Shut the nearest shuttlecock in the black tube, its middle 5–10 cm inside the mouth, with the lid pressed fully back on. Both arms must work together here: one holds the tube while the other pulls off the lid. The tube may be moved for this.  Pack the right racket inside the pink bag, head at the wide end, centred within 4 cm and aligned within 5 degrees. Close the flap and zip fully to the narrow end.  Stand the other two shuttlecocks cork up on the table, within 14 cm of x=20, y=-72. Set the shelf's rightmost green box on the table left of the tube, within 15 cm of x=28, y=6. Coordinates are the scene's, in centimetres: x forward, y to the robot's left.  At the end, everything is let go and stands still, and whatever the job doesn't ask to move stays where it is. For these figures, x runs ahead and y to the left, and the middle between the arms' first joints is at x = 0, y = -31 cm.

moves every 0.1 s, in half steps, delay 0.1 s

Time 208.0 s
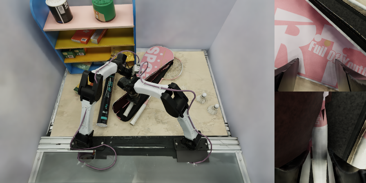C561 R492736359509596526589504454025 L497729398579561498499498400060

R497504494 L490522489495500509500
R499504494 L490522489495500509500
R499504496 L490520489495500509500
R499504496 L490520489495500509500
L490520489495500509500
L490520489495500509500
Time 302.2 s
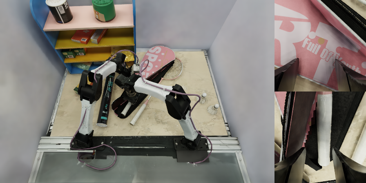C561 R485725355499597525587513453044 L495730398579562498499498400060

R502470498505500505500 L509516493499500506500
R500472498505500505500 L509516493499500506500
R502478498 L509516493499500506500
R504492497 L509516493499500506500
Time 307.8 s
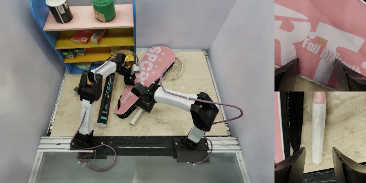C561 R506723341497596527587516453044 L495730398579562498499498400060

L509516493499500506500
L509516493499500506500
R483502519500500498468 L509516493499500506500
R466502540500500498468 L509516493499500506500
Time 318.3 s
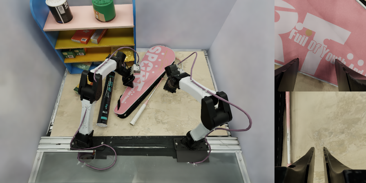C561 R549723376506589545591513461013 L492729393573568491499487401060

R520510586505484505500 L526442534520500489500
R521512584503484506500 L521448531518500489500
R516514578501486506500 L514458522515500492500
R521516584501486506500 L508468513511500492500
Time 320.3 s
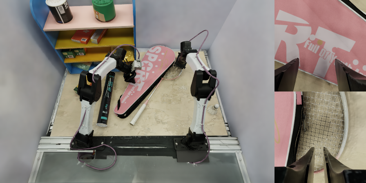C561 R571728426504588547592515464013 L495721398577564497499496400060

R483532511497490505500 L498504498
R482532515497490505500 L498504498
R481536519497490505500 L498504500
R480538517497490505500
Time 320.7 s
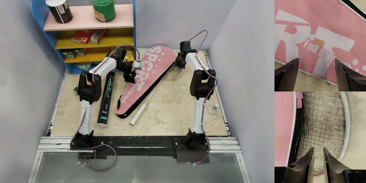C561 R571729428504588548592515464013 L495721398577564497499496400060

R481536507497490505500
R482530503497490505500
R482524503497490505500
R482524503497490505500
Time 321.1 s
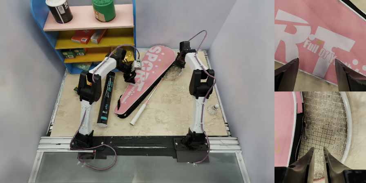C561 R571731429504588547592515464013 L495721398577564497499496400060

R482524503497490505500
R482524503497490505500
R484524501497492505500
R486516500498494502500
R490504502
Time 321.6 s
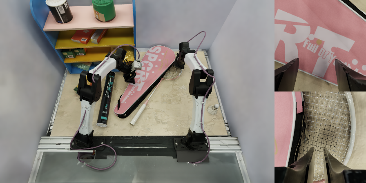C561 R570734428501589545593516466013 L495721398576564497499496400060

R492496503
R497496505
R499496504
R503496504
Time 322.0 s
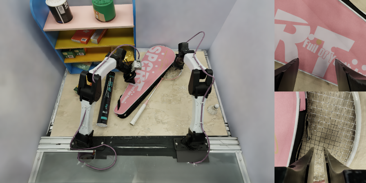C561 R569734428500589545593516467013 L495721398576564497499496400060

R503496504
R502496502
hold
hold
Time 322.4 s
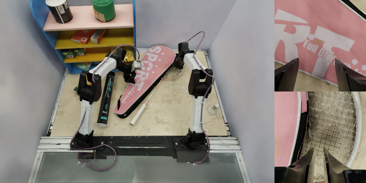C561 R569734429500589546593517467013 L495721398576564497499496400060

hold
hold
hold
hold
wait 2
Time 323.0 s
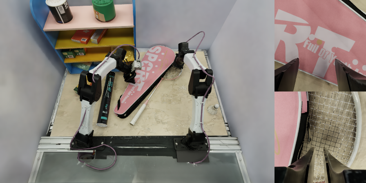C561 R569734429500589546593517467013 L495721398576564497499496400060

hold
hold
hold
hold
R502496502
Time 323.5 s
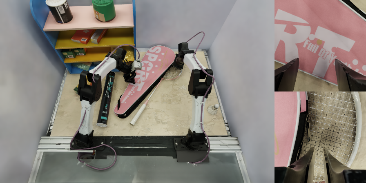C561 R569735429500589546593516467013 L495721398576564497499496400060

R502496502
R502496502 L521498507500484498500
R502496502 L541498514499468496500
R500496502 L558498521501454496500
R500496502 L571488523503446495500
R500496500 L577462538511440494500
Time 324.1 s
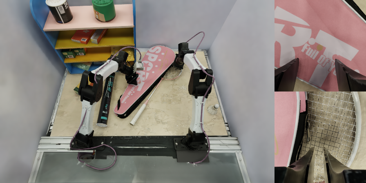C561 R569735429501589546593516467013 L501728397576565502513489401060

R500496502 L574442555517436491500
R500496500 L566448569515432490500
R500496500 L559454578515430490500
R500496500 L548460596513432490500
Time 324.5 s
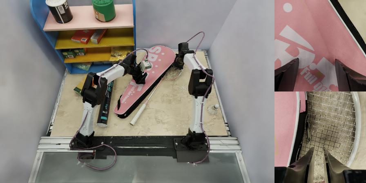C561 R569735429501589546593516467013 L510725401574564521534491406060

R500496502 L542466609513436492500
L533474608511444492500
R500496502 L525486605509448494500
R500496500 L522492598505450495500
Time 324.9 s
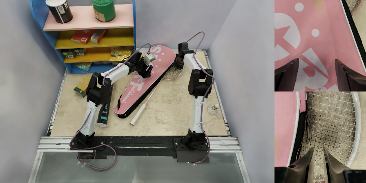C561 R569735429501589546593516467013 L517722413568561541556493417060

L524490587506456497500
L519506566504462497500
L509522541502470500500
L504524524502478502500
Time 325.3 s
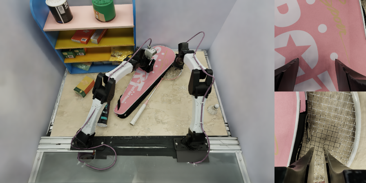C561 R569735429501589546593516467013 L520723425562559552569492428060

L501524518504484501500
L503514516508488499500
L506508513510490498500
L506510511508490499500
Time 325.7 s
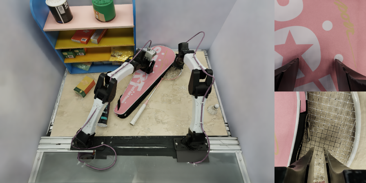C561 R569734429501589546593516467013 L520728426559560554572491431060

L503516508508492499500
L503520504506492499500
L500524500506492499500
L497530492502492502500
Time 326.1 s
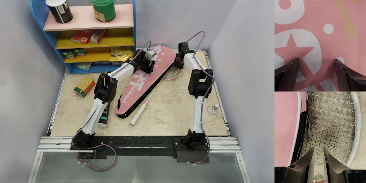C561 R569734429501589546593516467013 L521728428560557556572492431060

L494534487501492504500
L491534483497492507500
L491534481495492507500
L491534479493494507500
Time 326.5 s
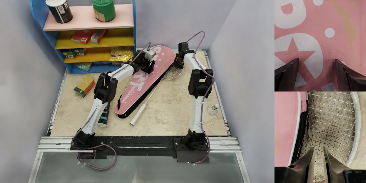C561 R569734429501589546593516467013 L521728429561554558572493431060

L491534479491494507500
L491534479491494509500
L491534479491494509500
L491534479491494509500
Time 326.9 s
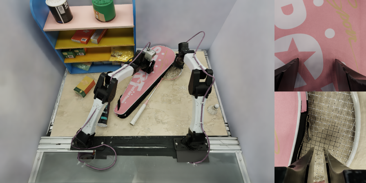C561 R569734429501589546593516467013 L521728429561553559573493431060

L491532479491496509500
L491532481489498510500
L493532483491500507500
L494528485491502507500
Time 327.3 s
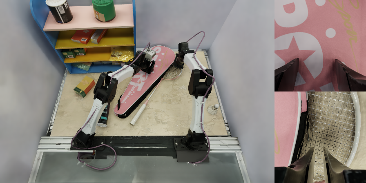C561 R569734429501589546593516467013 L521728428558553561575494434060

L494528485491502507500
L494528485491502507500
L494526485491502507500
L494526487491502506500
L494526487491502506500
L494526487493502505500
L496526486493502505500
L496526486491504506500
L494526487493504505500
L494526487493504505500
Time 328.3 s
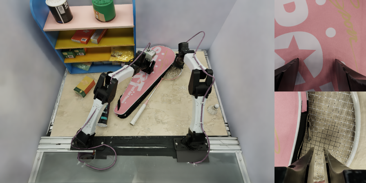C561 R569734429501589546593516467013 L521728428558554561575494434060

L494526487493504505500
L496526486493504505500
L496526486493504505500
R492502501 L496526486493504505500
R484502503 L496526486493504505500
R476504504 L496526486493504505500
R470504503 L496526486493504505500
R474504504 L496526486493504505500
R483504505 L496526486493504505500
R496506513 L496526486493504505500
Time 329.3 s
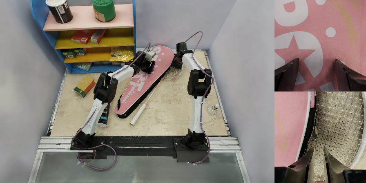C561 R566734429500589546593517468013 L521728428558554561575494434060

R503508520 L496526486493504505500
R506510525 L496526486493504505500
R508522527 L494526487493504505500
R509540517494500499500 L496526486493504505500
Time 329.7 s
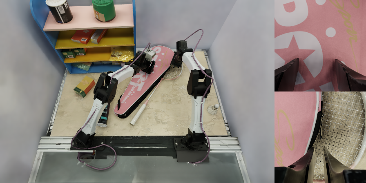C561 R565730432500587549593518468013 L521728428558554561575494434060

R510552513489500498500 L496526486493504505500
R510554511489500498500 L496526486493504505500
R510546513492500499500 L496526486493504505500
R510540511494500499500 L496526488493504505500
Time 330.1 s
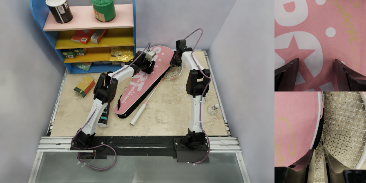C561 R565732434500588548593518468013 L521728428558554561575494434060

R507534507 L496526486493504505500
R505534505 L496524488493504505500
R505534505 L496526486493504505500
R505534505 L496526488493504505500
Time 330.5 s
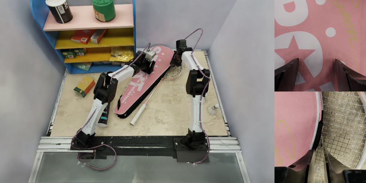C561 R566732434500588548593517468013 L521728428558554561575494434060

R505532503 L496526486493504505500
R502524500 L496526486493504505500
R500508500 L496526486493504505500
L496526488493504505500
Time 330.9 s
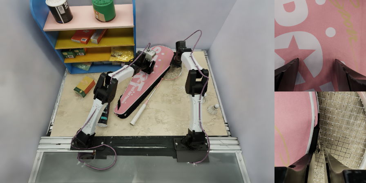C561 R566736434501589546593516467013 L521728428558554561575494434060

L496526488493504505500
L496526488493504505500
L496526488493504505500
L496526488493504505500
L496526488493504505500
L496526488493504505500
R500500502500500500487 L496526488493504505500
R500500502500500500487 L496526488493504505500
R500500502500500500493 L496526488493504505500
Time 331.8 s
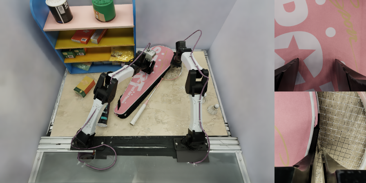C561 R566736434501589546593516467006 L521728428558554561575494434060

R500500500500500500495 L496526488493504505500
R500500500500500500495 L496526488493504505500
L496524488493504505500
L496526488493504505500
L496526488493504505500
L496526488493504505500
L496526488493504505500
L496526488493504505500
L496526488493504505500
L496526488493504505500
L496526488493504505500
L496524488493504505500
L496526488493504505500
L496526488493504505500
L496526488493504505500
L496526488493504505500
R493500491 L494526489493504505500
R485498480 L492526489493504505500
R479498471 L493526491493504505500
R478498463 L491526491493504505500
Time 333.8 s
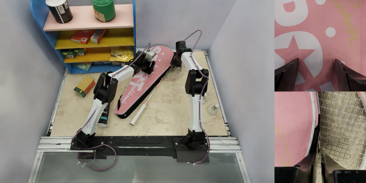C561 R566736435500589546593516468005 L521728428558554561575494434060

R468498450 L489524492493502505500
R458498440 L487526494493502505500
R453498433494502501496 L485526494493502505500
R448498429492502501496 L485526496493502505500
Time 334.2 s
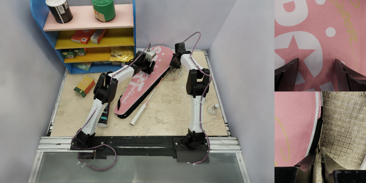C561 R564736431501587549593517468005 L521728428558554561575494434060

R448498427492502501496 L485526496493502505500
R448498425492502501496 L485526496493502505500
R445498424492502503496 L485526496493502505500
R445496424492502503496 L485524496493502505500
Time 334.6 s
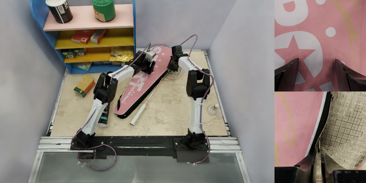C561 R559736425502587549593516468005 L521728427558555561575494434060

R445496424492502503496 L486526498492502503500
R445498424492502503496 L486526498492502503500
R445498422494500503496 L486526498494502503500
R445496422494500503496 L486526498495502505500
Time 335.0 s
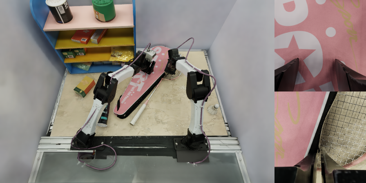C561 R554736418502587549593516468005 L521728427558555560575494434060

R445498422494500503496 L486526500495502505500
R447498423492502503496 L486526500495502505500
R447498423492502503496 L486526500495502505500
R447498423492502503496 L486526500495502505500
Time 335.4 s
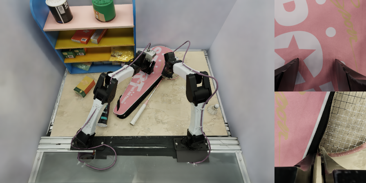C561 R549736411504587550593514468005 L521728427558555560575494434060

R442498414491500506496 L486526500495502505500
R432498403489498508496 L486528502495502505500
R425500396487496510496 L486528502495500505500
R423502395485496510496 L486528504
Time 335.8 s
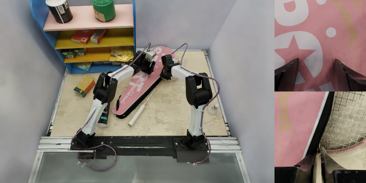C561 R546735408507585552593513466005 L521728426558555559574493433060

R425504398484496513496 L485528506
R438500413485496510496 L487528506
R450498425489498510496 L487526508
R457498436489498510496 L487526508
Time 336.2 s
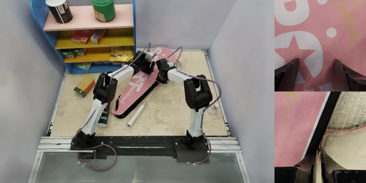C561 R539736400507586550593512467005 L521728426558556559574493433060

R460498438489498510496 L487526508
R462498441489498510496 L487526508
R462498441492498511496 L487526508
R462498439492498511496 L487526508
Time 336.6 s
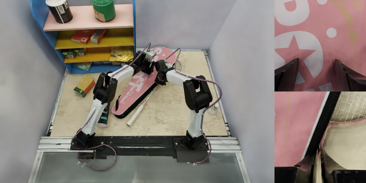C561 R537736397507586550593512467005 L521728426558556559574493433060

R462498439491498509496 L487526508
R465498443491498509496 L487526508
R469498448491498509496 L487526508
R472498454491498509496 L487526508
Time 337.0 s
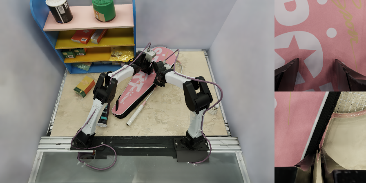C561 R535736394506586550593513467005 L521728426558556559574493433060

R475498455491498509496 L487526508
R477498457491498509496 L485526508
R477498457491498509496 L487526508
R477498457491498509496 L487526508
R480498461491498507496 L487526508
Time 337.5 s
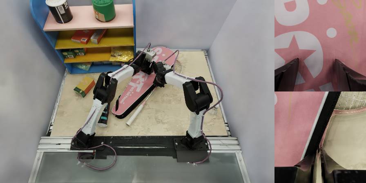C561 R534736393505587550593513467005 L521728426558556559574493433060

R487498472493498507496 L487526508
R497498484495500505496 L487526508
R503498493 L487526508
R508498501 L485526508
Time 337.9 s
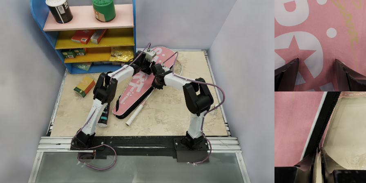C561 R530736388500589547593517467005 L521728426558556559574493433060

R511498504 L485526508
R513498506 L485526508
R513498506 L485526508
R513498506 L485526508
R511498506 L487526508
R507498505 L485526508
R507498503 L485526508
R507498503 L485526508
R502492498 L485526508
R496486490 L485524508
R491482483 L487522508
R489476480 L485522508
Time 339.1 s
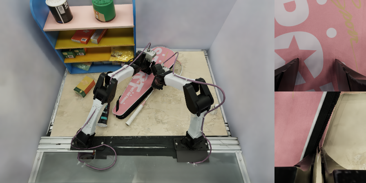C561 R530736387500589546593517468005 L521728426559556559574493433060

R479474471 L485520508
R470472466 L483520511
R466468465506504499496 L482520511
R462466466508504501496 L480518513
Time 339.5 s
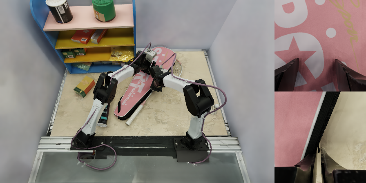C561 R527735380501590543594514469005 L522728425559556558573492432060

R463464469510504500496 L480518513
R461462472511506502496 L480520513
R459460472512506502496 L478520514499496504500
R457462472513508504496 L478522514499496504500
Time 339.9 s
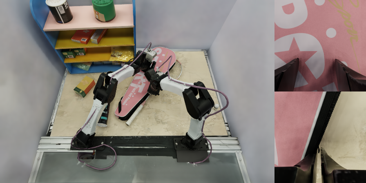C561 R523734374501591541594512470005 L522727425560556558573492432060

R451464469515508504496 L478524514499496504500
R448464466515508504496 L478524512499496504500
R444466464515508506496 L478524512499496506500
R441468463515508506496 L478524512499496506500
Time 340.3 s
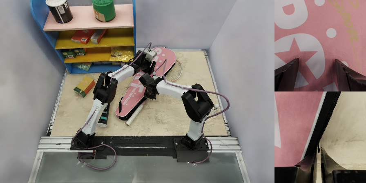C561 R517733366503591541595511470004 L522727425560555558573492432060

R442468465515508508496 L476524512499496506500
R442468465515508508496 L476524512499496506500
R440470465515508508496 L476524512499496506500
R439470463515508508496 L476524512499496506500
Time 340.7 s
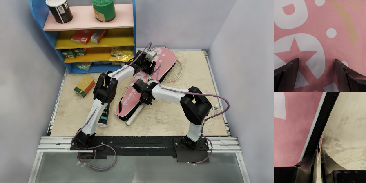C561 R510733357503591541595510470004 L522727425560555558573492432060

R437470463515508508496 L476524512499496504500
R436470464513508508496 L476524514497496505500
R434470466513510508496 L481524509497496505500
R428470465514510510496 L483522509497496505500
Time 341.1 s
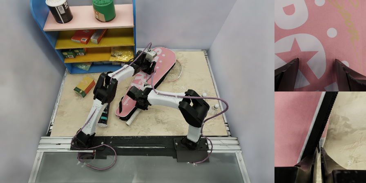C561 R504732348503591542595510470004 L522727425560555558572493431060

R426474467514510510496 L483524507497496505500
R426482467513510508496 L483526507497496505500
R424486468513510508496 L483526507495496505500
R422488468513508508496 L483528505495496505500
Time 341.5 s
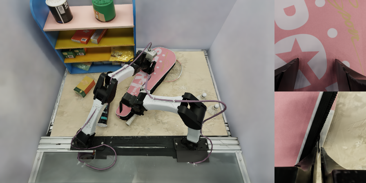C561 R498730339503591542595510470004 L522727426560555558572493431060

R427488473513508508496 L483526505495496505500
R432490478513508508496 L483526505495496505500
R435492484514508510496 L483526505494496503500
R437492486512508510496 L483526505494496503500
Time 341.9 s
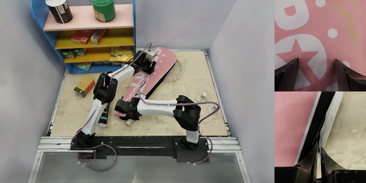C561 R492730331504591542595510470004 L522727426560555558573494432060

R440492489512508510496 L483526505494496503500
R442494493512508510496 L483526505494496503500
R445494497512508510496 L485526504494496503500
R452494502514508510496 L485526504494496503500
